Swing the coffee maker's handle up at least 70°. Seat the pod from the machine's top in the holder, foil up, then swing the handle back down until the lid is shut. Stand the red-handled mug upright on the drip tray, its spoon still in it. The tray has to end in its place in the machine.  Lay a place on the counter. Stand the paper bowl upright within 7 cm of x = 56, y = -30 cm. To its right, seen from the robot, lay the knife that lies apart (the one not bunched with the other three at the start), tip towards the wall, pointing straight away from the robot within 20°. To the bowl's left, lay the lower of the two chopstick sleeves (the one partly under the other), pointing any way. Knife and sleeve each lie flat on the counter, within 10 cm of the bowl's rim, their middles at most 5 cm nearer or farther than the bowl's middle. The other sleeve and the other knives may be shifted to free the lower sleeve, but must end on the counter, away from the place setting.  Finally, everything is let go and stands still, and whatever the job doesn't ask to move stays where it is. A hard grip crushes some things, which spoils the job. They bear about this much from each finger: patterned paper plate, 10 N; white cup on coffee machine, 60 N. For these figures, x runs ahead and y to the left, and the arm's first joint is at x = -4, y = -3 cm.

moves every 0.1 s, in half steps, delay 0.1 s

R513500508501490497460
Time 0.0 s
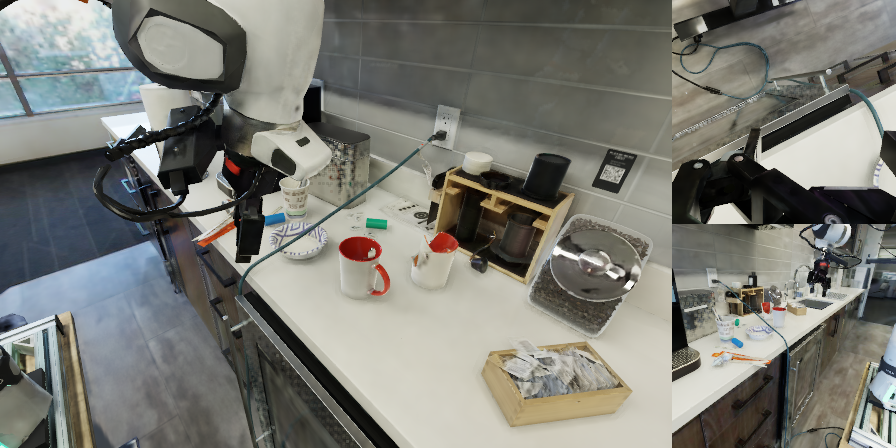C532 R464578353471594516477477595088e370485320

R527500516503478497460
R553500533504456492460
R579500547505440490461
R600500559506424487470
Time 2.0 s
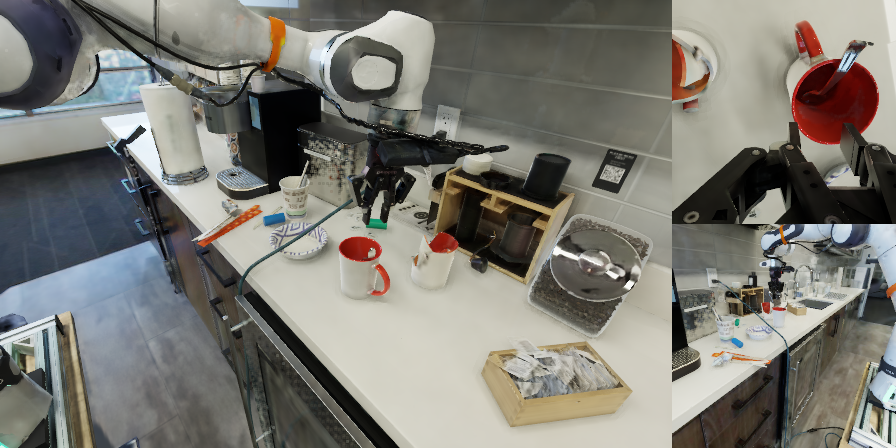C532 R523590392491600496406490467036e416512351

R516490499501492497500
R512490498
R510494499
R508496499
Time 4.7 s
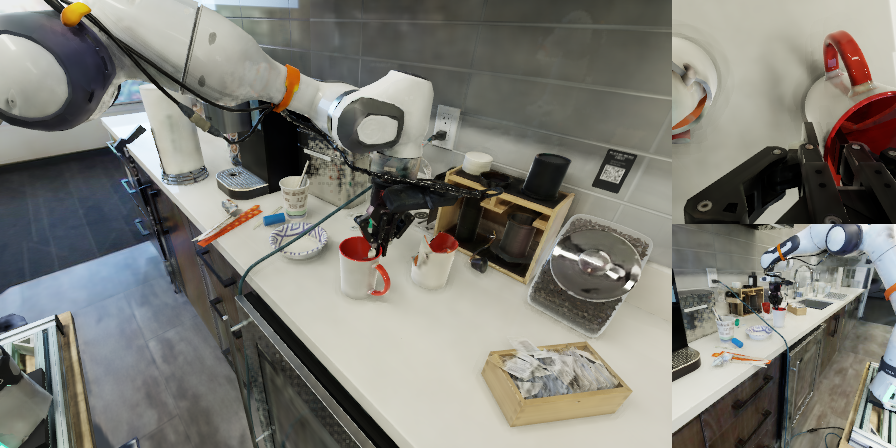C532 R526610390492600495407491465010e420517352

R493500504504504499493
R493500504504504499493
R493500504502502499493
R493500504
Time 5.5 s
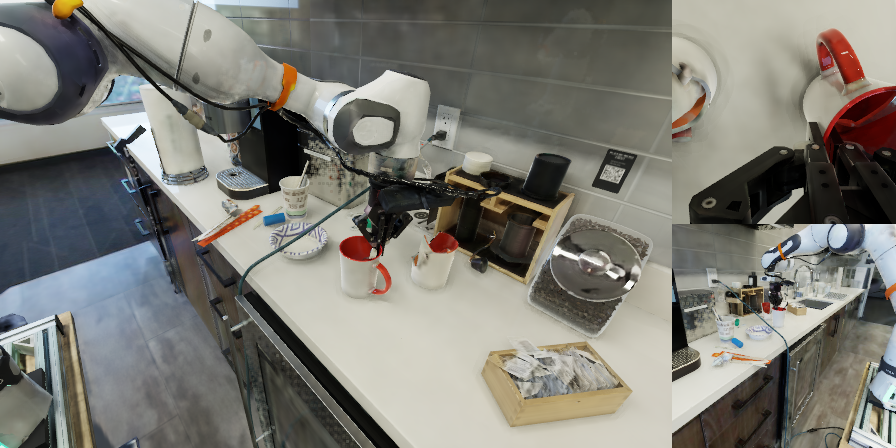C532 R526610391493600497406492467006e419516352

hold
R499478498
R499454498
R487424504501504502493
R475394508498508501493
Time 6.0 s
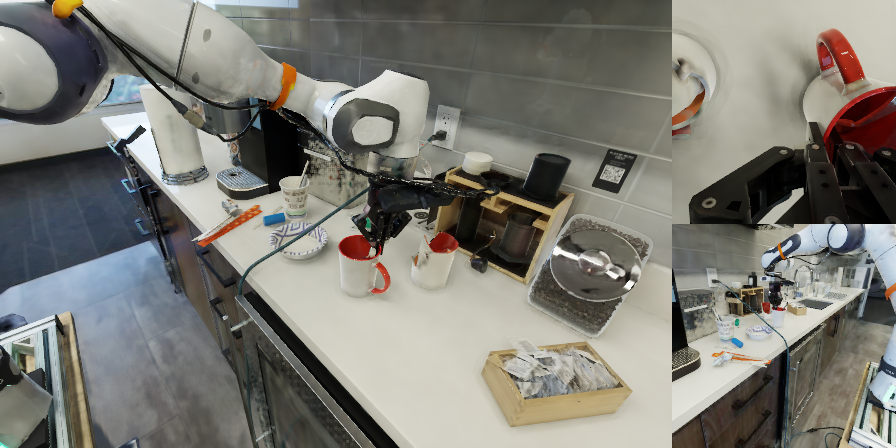C532 R525610392493600497406492467006e418515352

R446370522498518501493
R421356535498524501493
R391366547497536499493
R370378554497544499493
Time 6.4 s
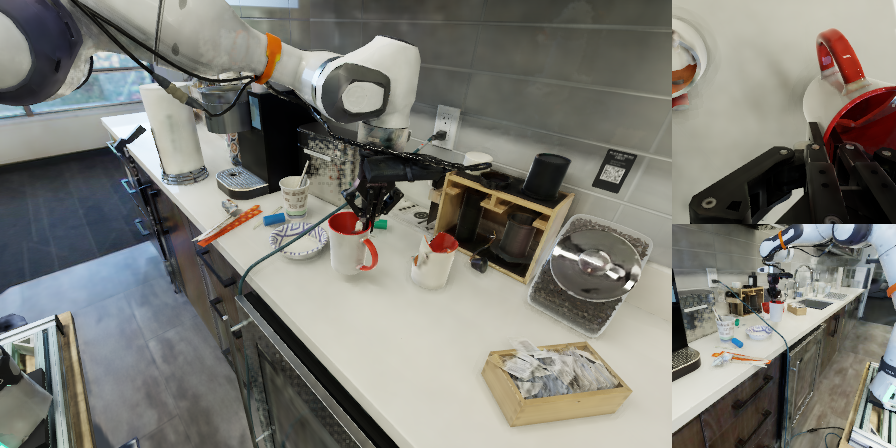C532 R518596397492600499403492476006e413509352

R355410559496556499493
R349434559496564499493
R349456561496570499493
R357470564495574497493
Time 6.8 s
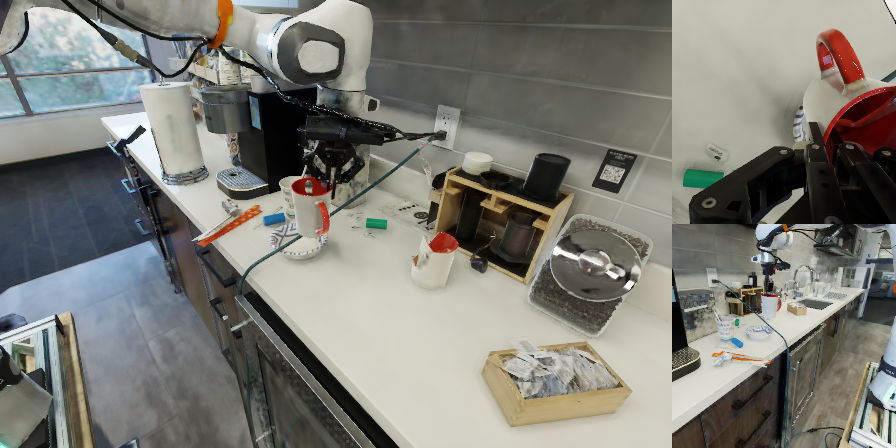C532 R497585411490600501401490505006e400499350

R366478572496574495493
R372482578496574495493
R379486587498570494493
R384488594497566492493
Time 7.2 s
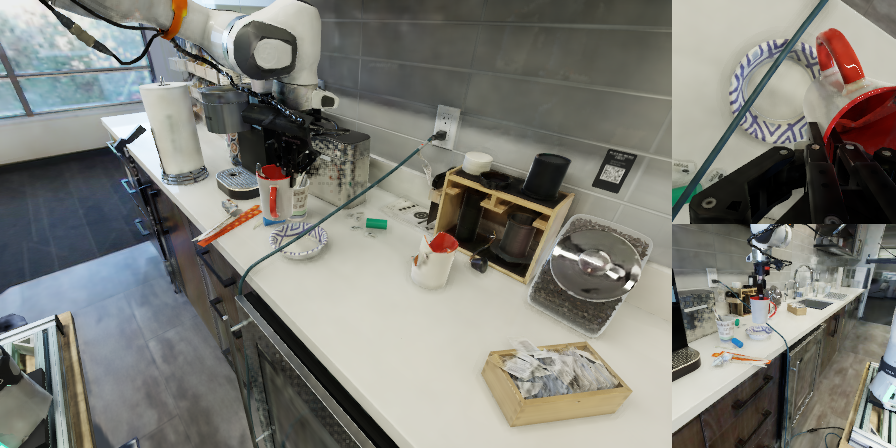C532 R474585425489599503410489542006e389494349

R395490602499562492493
R404492610499558492493
R418494620499550492493
R431496628497544492493
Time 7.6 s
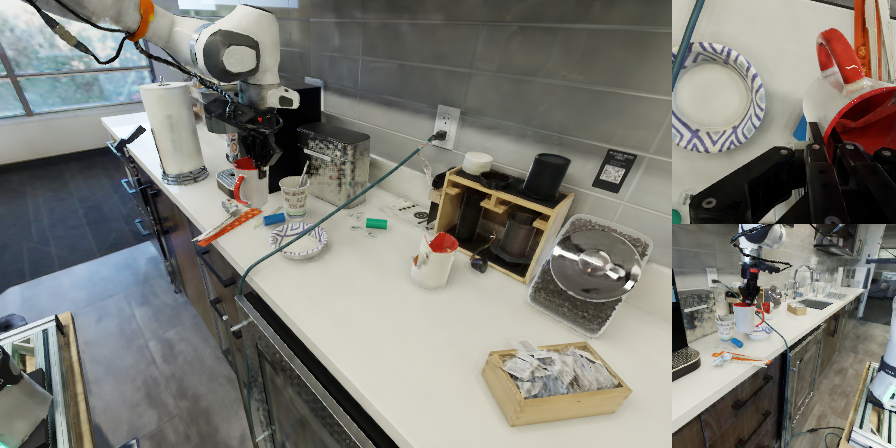C532 R453588442491599506428489568006e384492350

R447500640497536492493
R463506654497530492493
R479508659499524492493
R490508659499522492493
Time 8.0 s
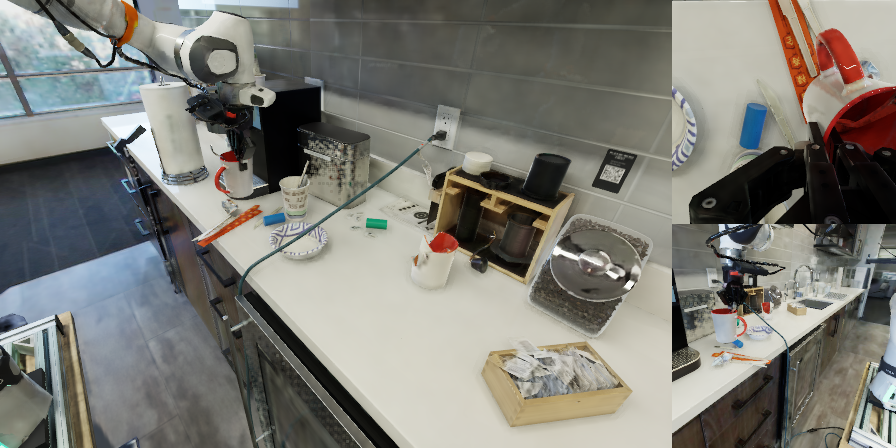C532 R438591460492599507442490581006e382495357

R504502632499516492493
R515496607497512492493
R527488567497506492493
R534480539497502492493
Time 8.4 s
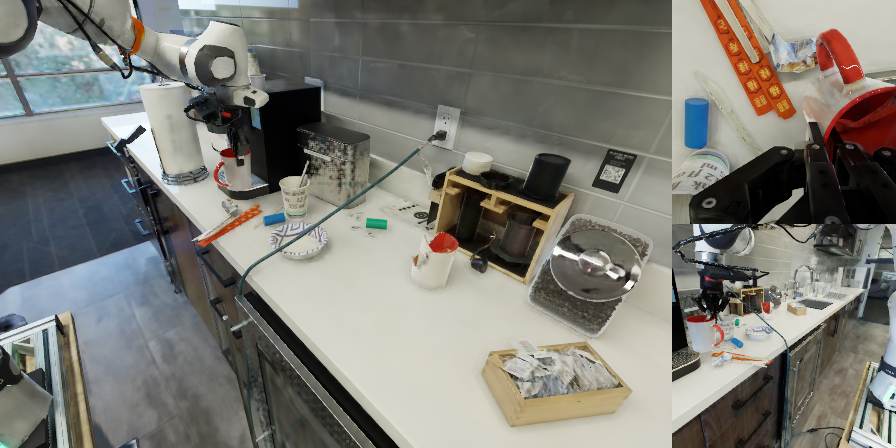C532 R432595477493599508449490585006e384501368

R534476520498500494493
R533472510496500495493
R530472507496500495493
R530474507496500495493
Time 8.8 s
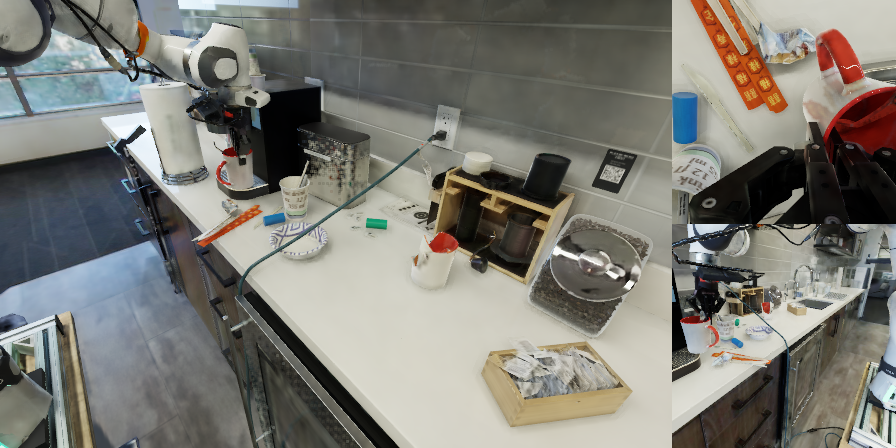C532 R433595480493599508450490586006e385504371

R528476509
R523480511
R515484512
R505488509
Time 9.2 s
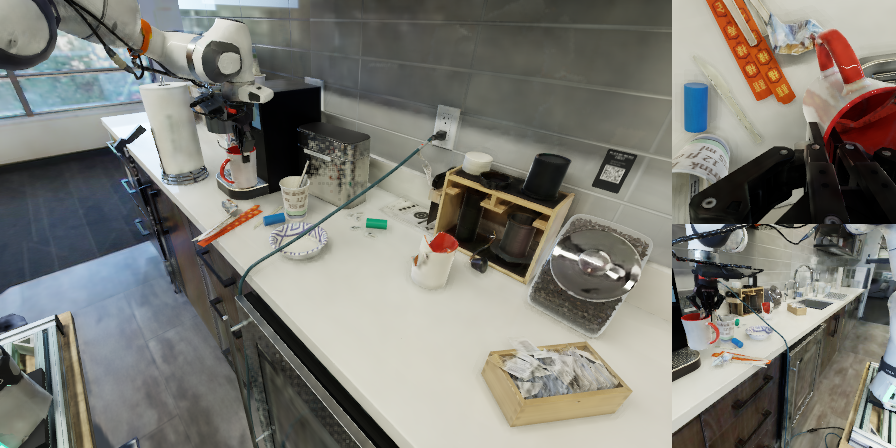C532 R436593480495600506450493586006e386505371

R499494504
R496498501
R496500499
R496502499
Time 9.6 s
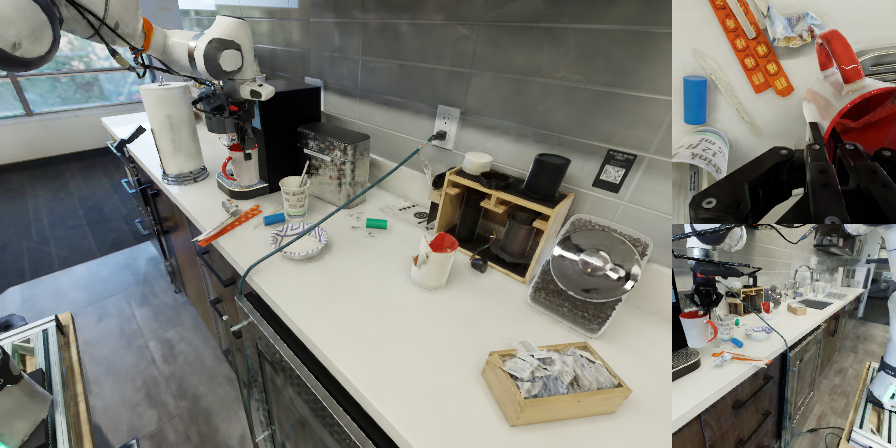C532 R437592481496600506450492586006e386505372

R496502499
R497500497
hold
hold
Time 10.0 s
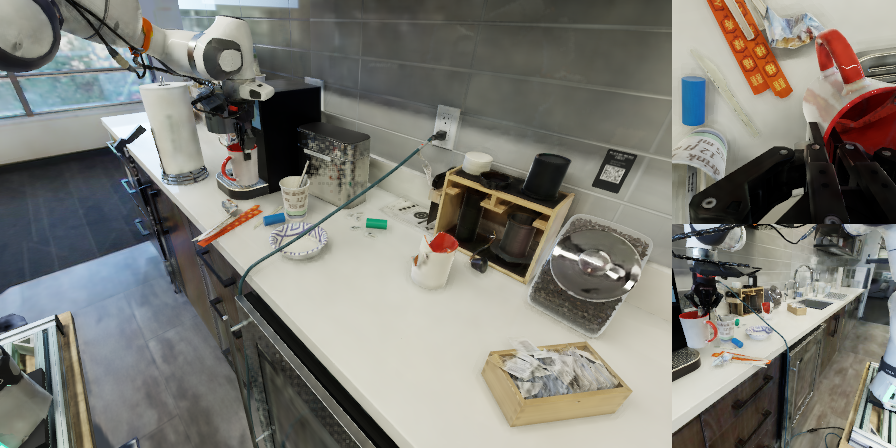C532 R437592482495600506450492586006e386505372

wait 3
R494504513
R487508530
R481510551
R480514568
R480518574
R483522575
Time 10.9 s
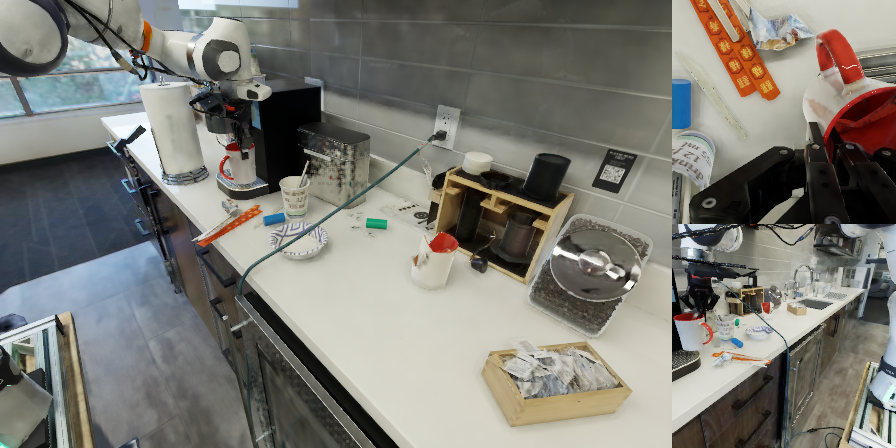C532 R433593486495600507450492586006e386507375

R491528560
R496532544
R501528529
R503524520
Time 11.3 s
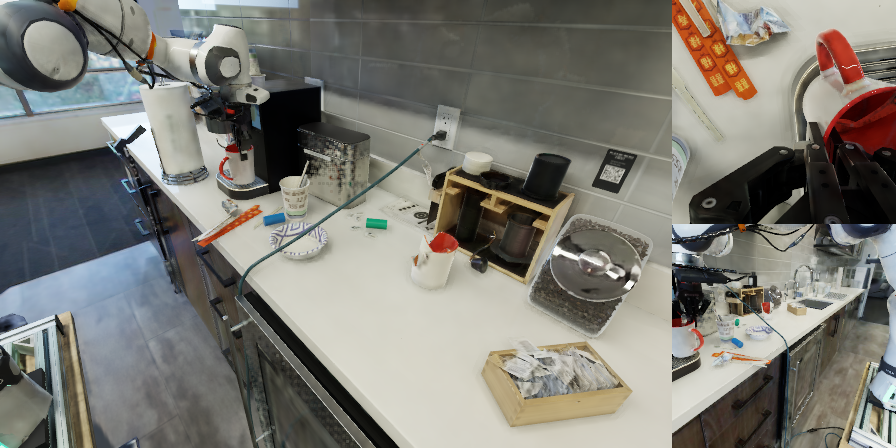C532 R431597493495600506450492586006e387513380

R503516516
R503510516
R503506516
R503508516
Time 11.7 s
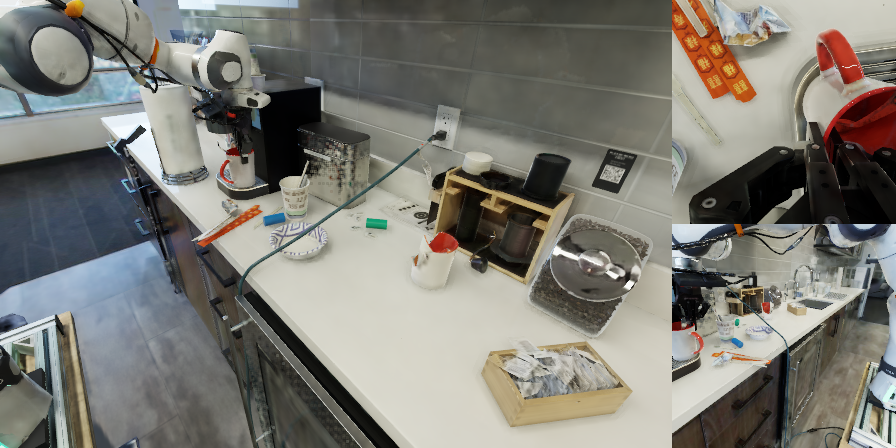C532 R431599493495600506450492586006e387514381

R503508516
R503508516
R503508516501500497525
R503508516501500497525
R503508514501500497525
R501510510501500497515
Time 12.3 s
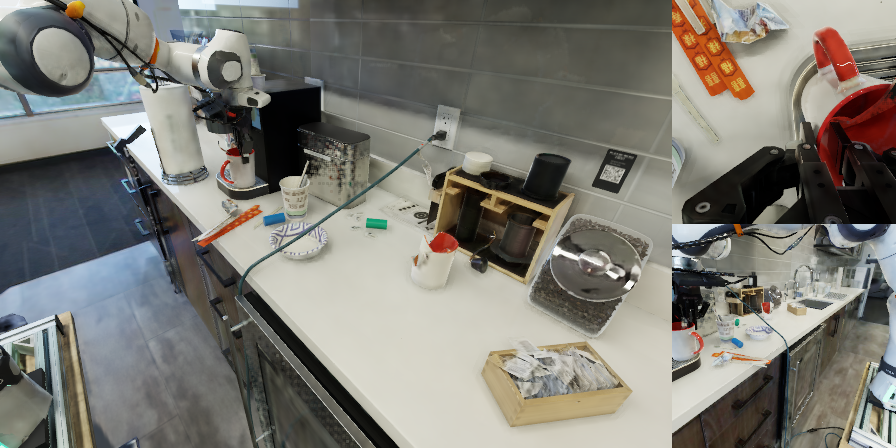C532 R431599494495600506450492586021e387514381

R501512504499500498506
R504510499
R503506497
R503502497
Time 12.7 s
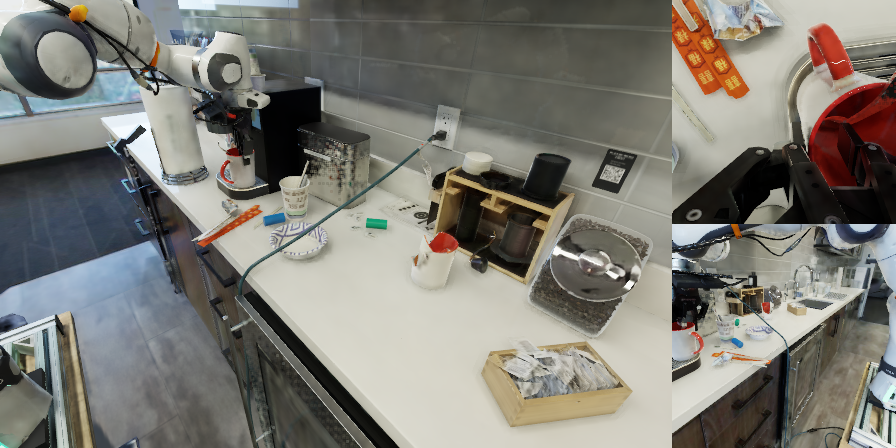C532 R431600495496600506450492586032e387515382

hold
hold
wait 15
R501472496
R501448496
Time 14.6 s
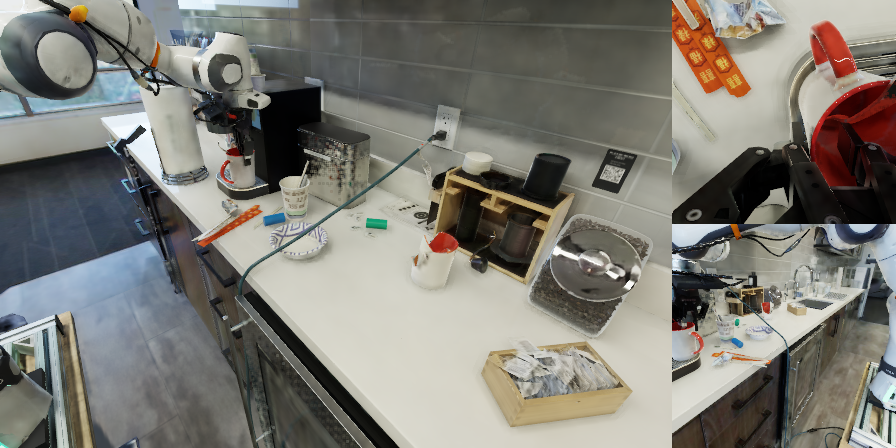C532 R431600495496600506450492586032e387515382

R496418480505500496500
R488400464508500491500
R468388437515498480500
R449386416522496470500
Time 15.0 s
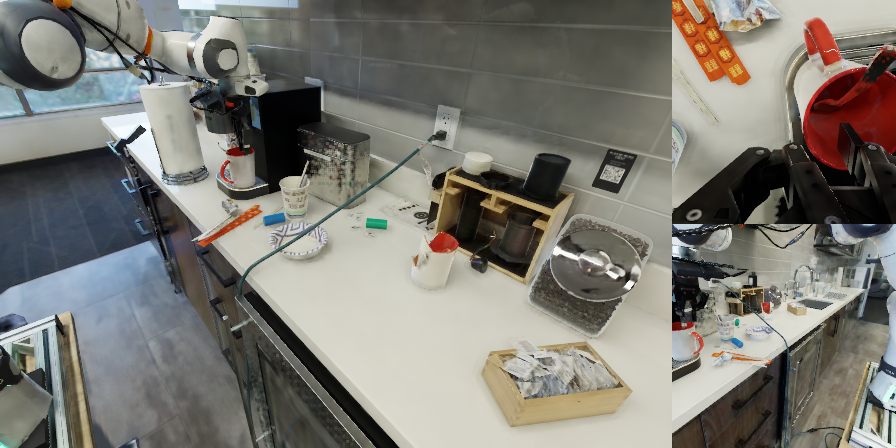C532 R432589495499599511449490586032e385510378

R415396427528488459468
R387408441531482454468
R363424468534474449471
R353436490535468446481
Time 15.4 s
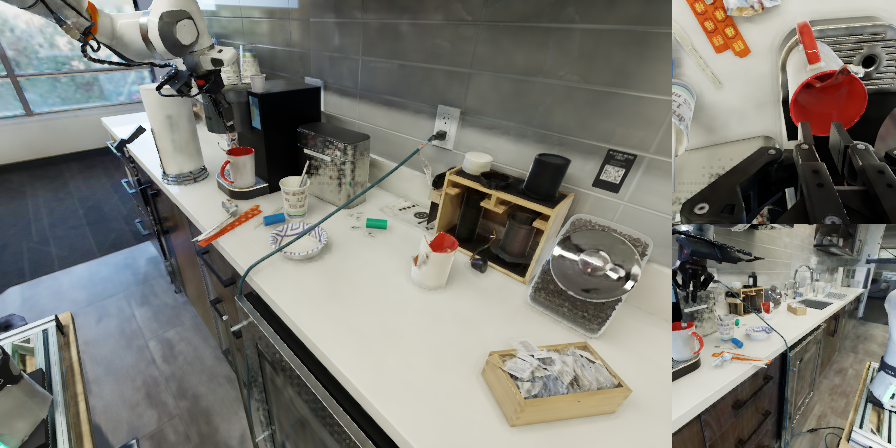C532 R423571491519595526442490581014e375495361

R358442516536466444491
R366444534536466444500
R399454559537474452500
R427464579537480458500
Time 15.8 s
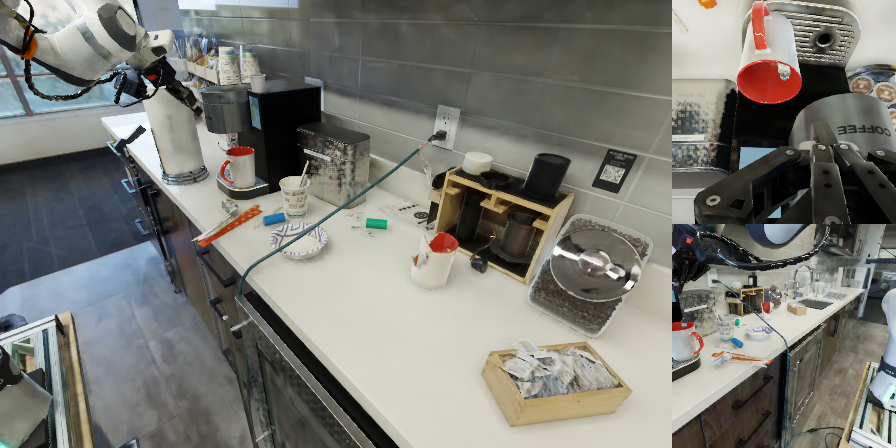C532 R402561494541578547427496569000e367489349

R462478576530488471500
R482490573523492480500
R496498556513496489500
R500498544509498495500
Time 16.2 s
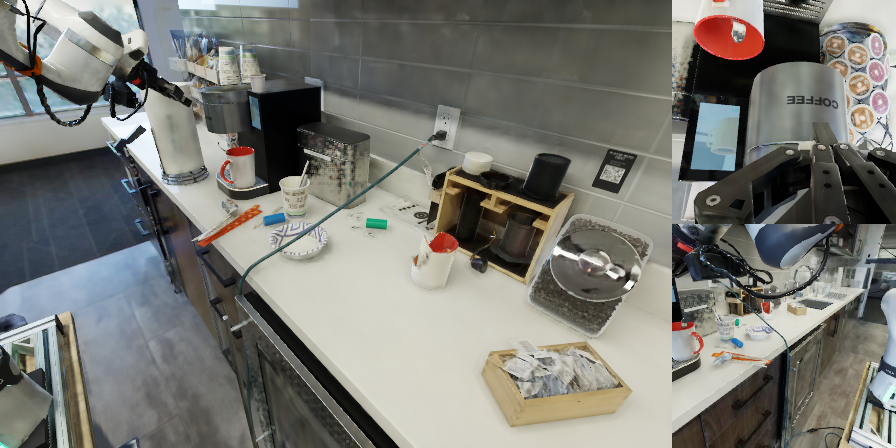C532 R395557502548563561422499563000e366489350

R499496534
R499496528
R500496525
R500498525
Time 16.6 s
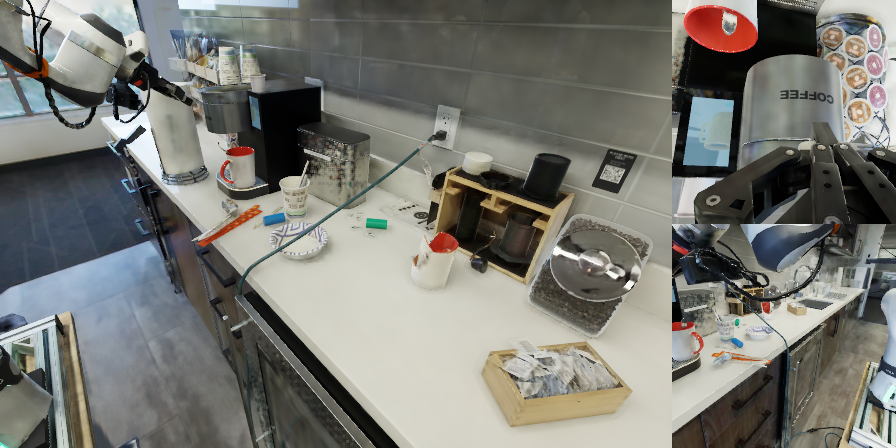C532 R395557504549561562422498563000e366489352

R501500521
R499502517
R499502511
R499500504
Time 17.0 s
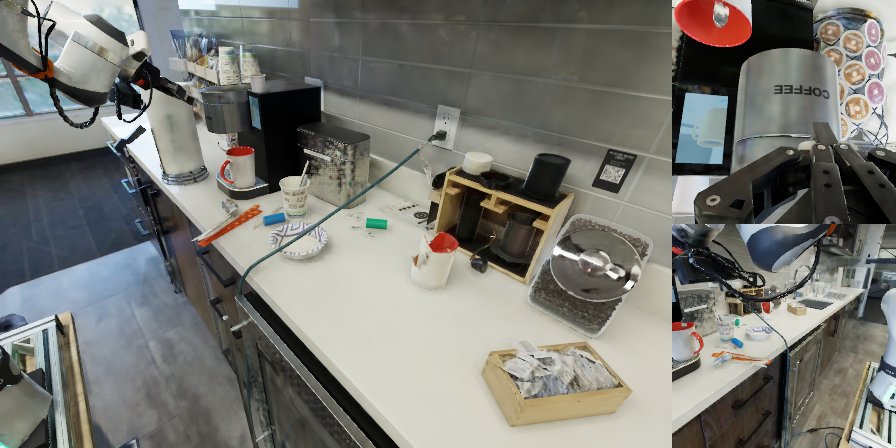C532 R395557507549560563422498562000e366490353

hold
R499498496
R498498494
R500500494
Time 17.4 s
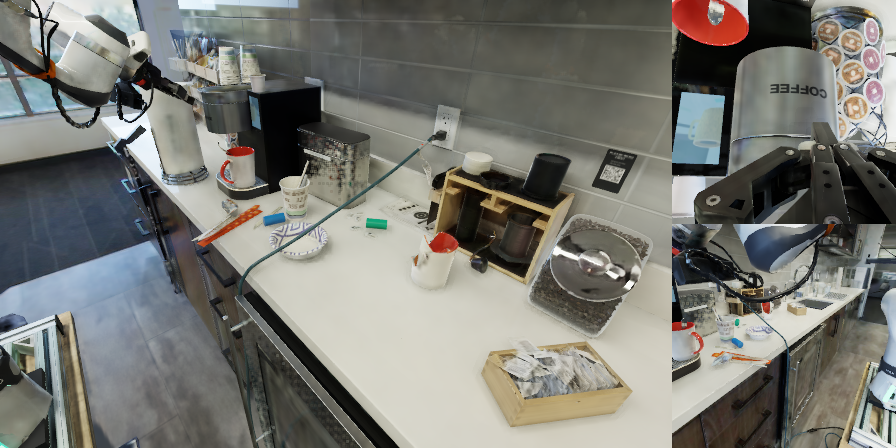C532 R395557508549560563422498562000e367491354

R500500494
R502500493
R502500493
R502500493
R502500493
R515500499
R527502506
R533500510
R534500518
R529500524
R525500532
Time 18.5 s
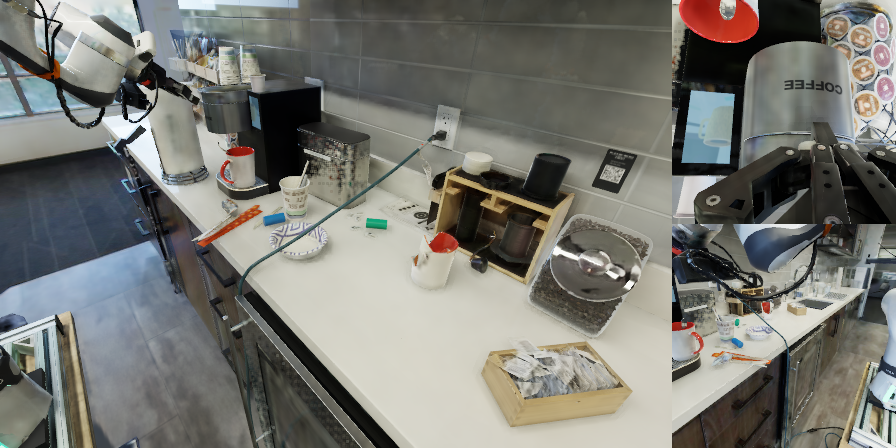C532 R400557507550560563423497564000e367491354

R522498535
R518494536
R515484531
R514472529
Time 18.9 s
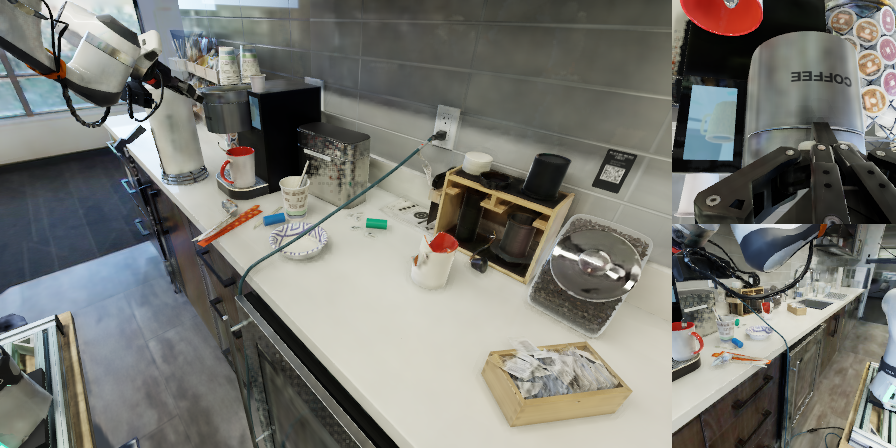C532 R402556509550560563423497564000e368491356

R516460530
R520446534
R523434537
R527426537
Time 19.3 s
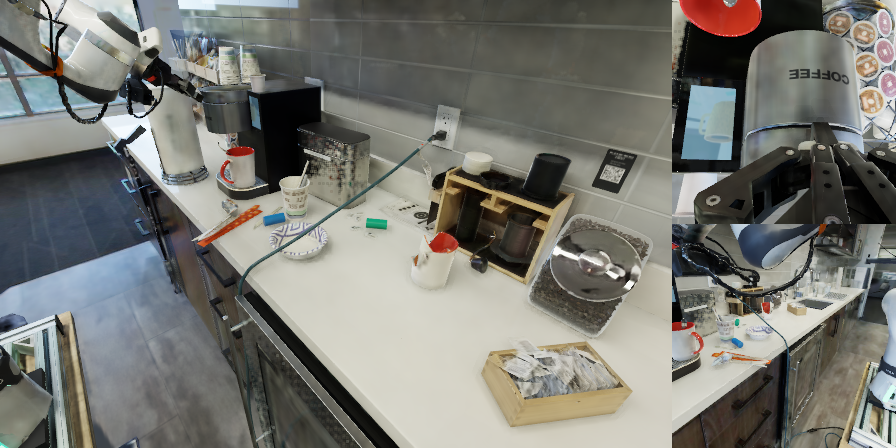C532 R402555509548562562423497563000e368491355

R535422541
R540424544
R545430546
R549438547
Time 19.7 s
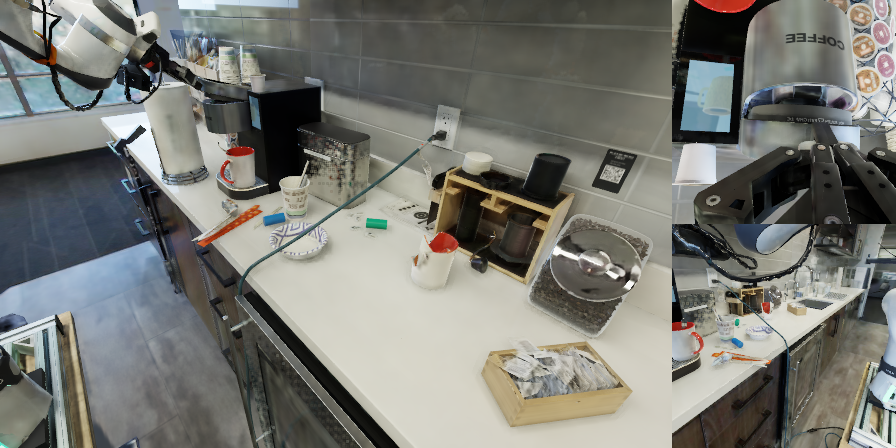C532 R402546510548561563422496563000e368491355

R552446548
R551456551
R551462551
R549466553495500497500
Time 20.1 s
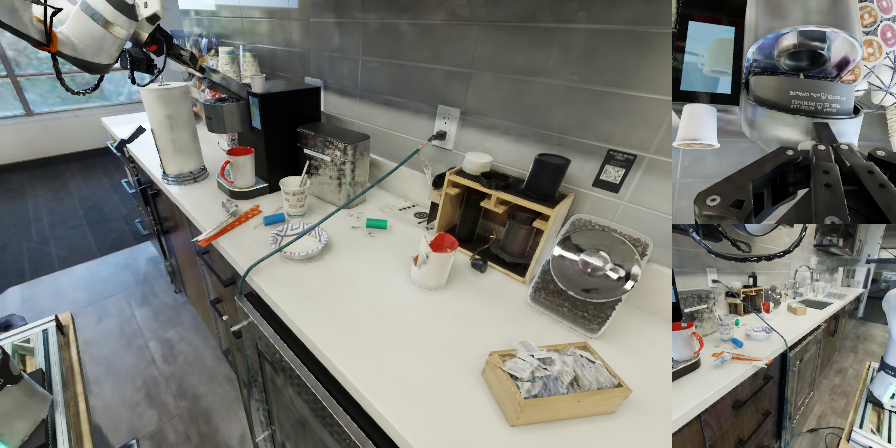C532 R406536514549559564422496563000e368491356

R550470555495500497500
R550474555493500498500
R552478554494500500500
R552482556494500500500
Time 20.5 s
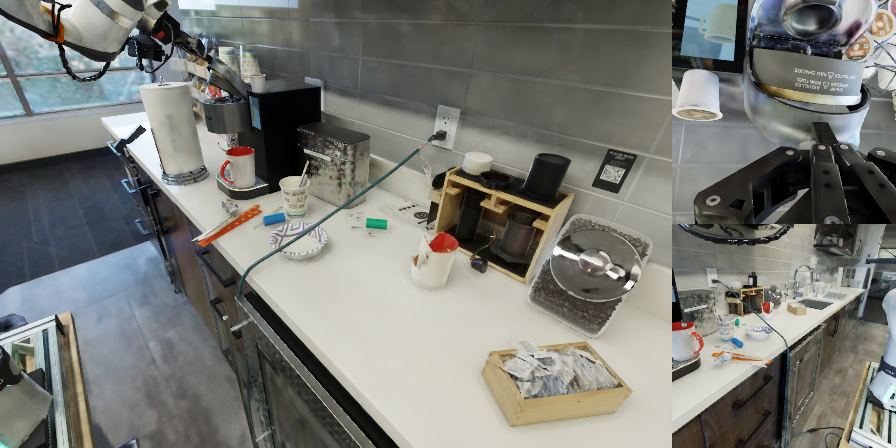C532 R411529518550559564423497563000e370493360

R552486556
R553492558494498500500
R553498558494498500500
R554502560494498500500
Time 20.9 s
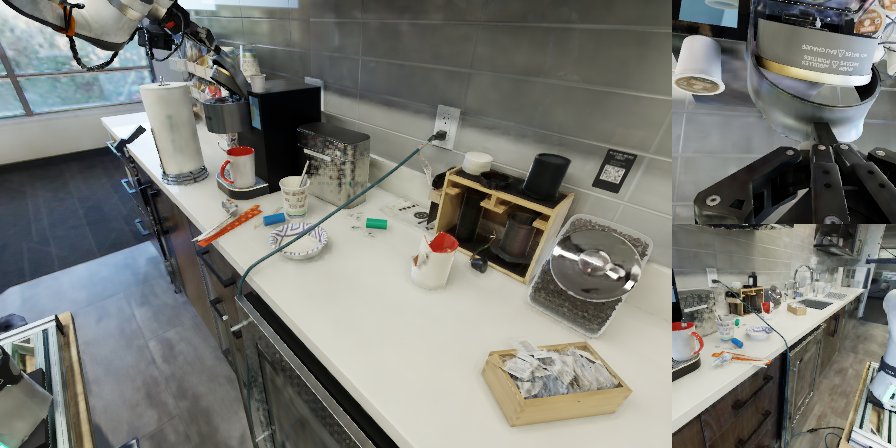C532 R417524522550559564423497564000e372496365

R554510560494498500500
R554518560494498500500
R552524561494496502500
R552528561492496503500
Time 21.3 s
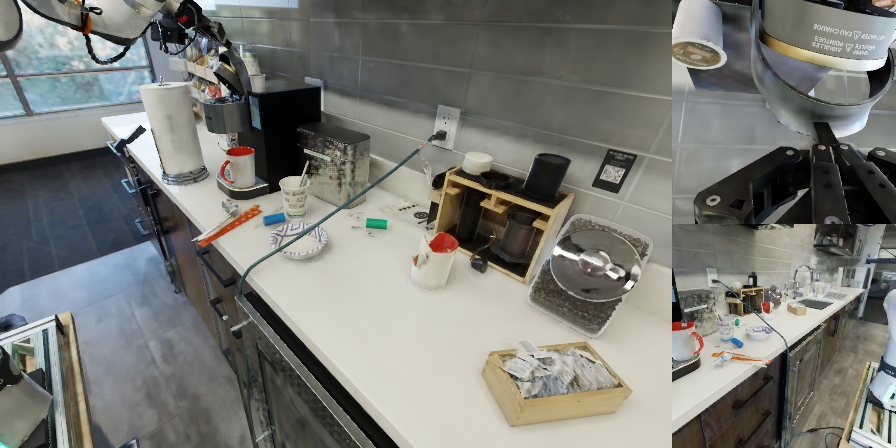C532 R424521528551558564423497564000e374501371

R547532558492496503500
R544534555492496503500
R520526535492496503500
R499518517492496503500
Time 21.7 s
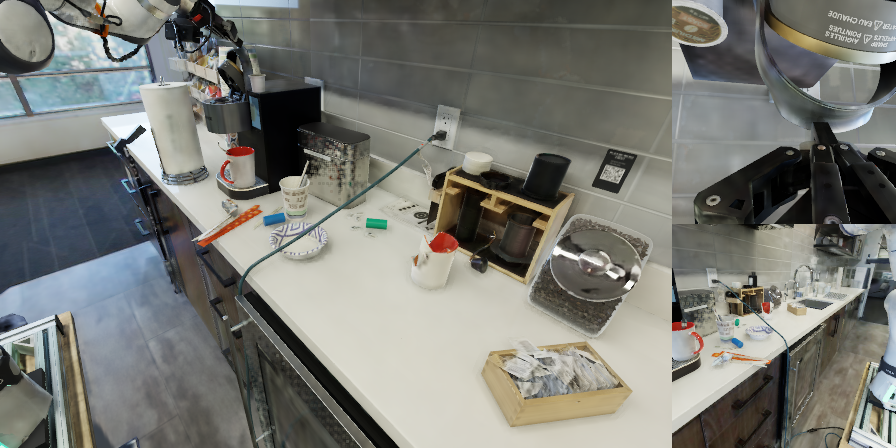C532 R432520533551558564423497564000e377506377

R481510500491496503500
R472502491491496503500
R472502492492496503500
R477502493492496501500
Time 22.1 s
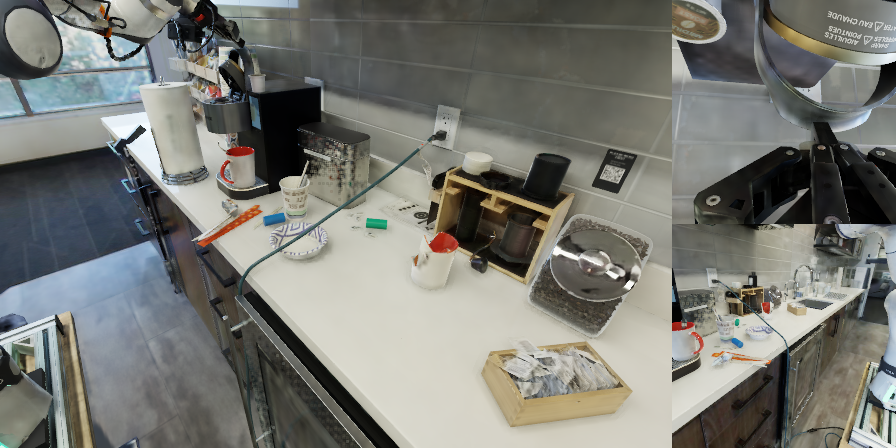C532 R432520534551558564423497564000e378508379

R481506494492496501500
R483510493492496501500
R484510495492496501500
R484510495492496501500
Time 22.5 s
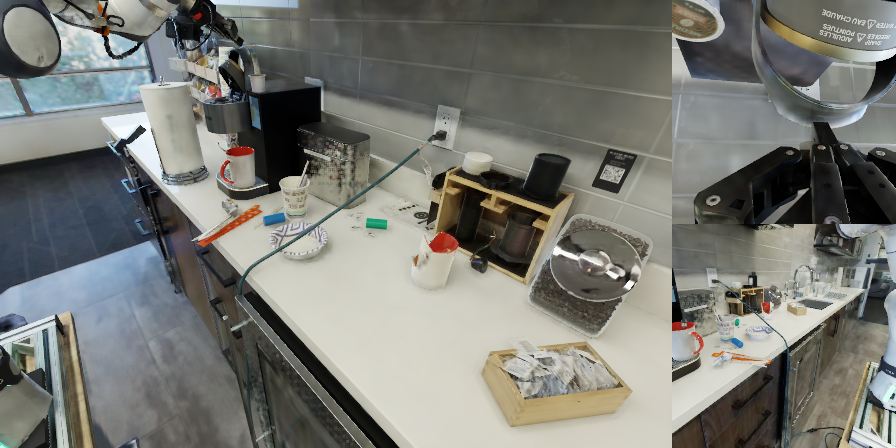C532 R431519533551558564423497564000e377508378

R485508494494496500500
R490504495
R496502495
R503502495
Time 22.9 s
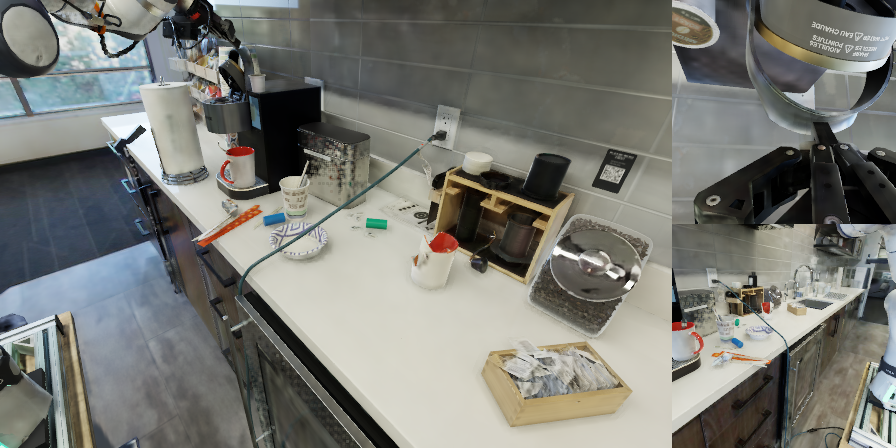C532 R429520533549560563422498563000e377507378

R505502496
R504502499
hold
hold
